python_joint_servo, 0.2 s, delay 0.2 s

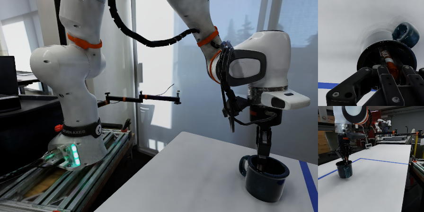R joints -5 20 3 -126 -6 152 21, 583 -26 107, 9 -3 -99, 33 95 0, 18. Camera 357 -493 399, -16 94 -30, 99 17 0
arm.servo_j([-0.091, 0.342, 0.049, -2.197, -0.108, 2.645, 0.368])
arm.gripper.move(0.018)

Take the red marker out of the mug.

arm.servo_j([-0.096, 0.191, 0.062, -2.182, -0.079, 2.476, 0.350])
arm.gripper.move(0.000)
